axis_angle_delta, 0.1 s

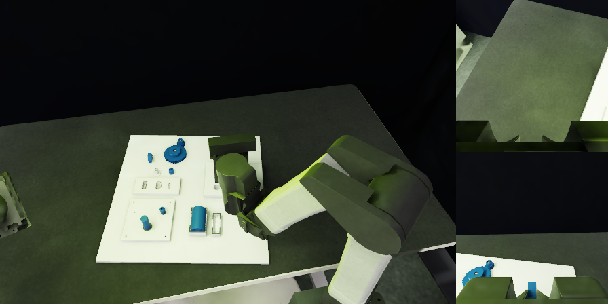R 381 -94 96, 99 -5 -14, -5 -100 1, 9. L 236 331 157, 61 20 -76, 31 -95 0, 29. Camera -115 1 703, 64 -13 -76, -19 -98 0

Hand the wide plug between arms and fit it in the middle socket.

right position: -1.0 2.1 0.4; rotation: 0.10 -0.70 -0.70 2.9; gripper: 0.0
left position: 0.0 0.0 0.0; rotation: 0.29 -0.03 -0.96 0.1; gripper: 3.0
